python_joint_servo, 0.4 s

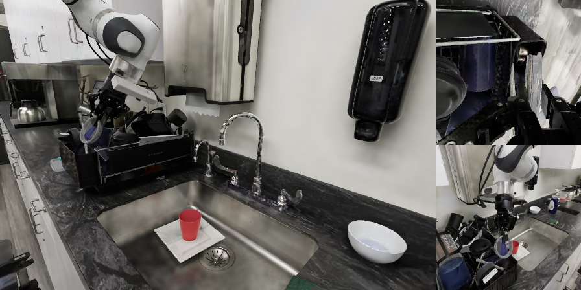R joints -10 13 35 -113 22 108 -78, 444 310 248, -38 33 -86, -92 -11 37, 20. Camera 206 -458 399, 69 67 -28, 71 -71 4
arm.servo_j([-0.166, 0.218, 0.602, -1.967, 0.392, 1.891, -1.365])
arm.gripper.move(0.020)

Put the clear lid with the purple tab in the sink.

arm.servo_j([-0.188, 0.178, 0.595, -1.962, 0.410, 1.825, -1.383])
arm.gripper.move(0.000)
